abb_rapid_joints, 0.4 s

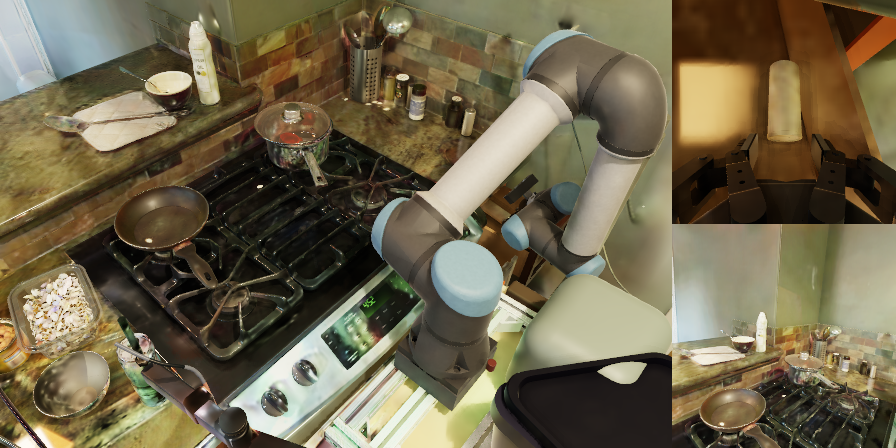R joints -284 -36 123 -195 -56 266, 572 140 77, 38 48 -79, 92 -17 34, 49. Camera -534 -210 1052, 52 50 -69, 69 -72 0
MoveAbsJ [-283.8,-36.4,123.2,-195.0,-55.7,266.5], vmax, fine, tool0;
g_MoveTo 48.5;

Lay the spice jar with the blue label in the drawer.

MoveAbsJ [-286.0,-40.7,125.7,-192.8,-57.6,265.7], vmax, fine, tool0;
g_MoveTo 48.9;
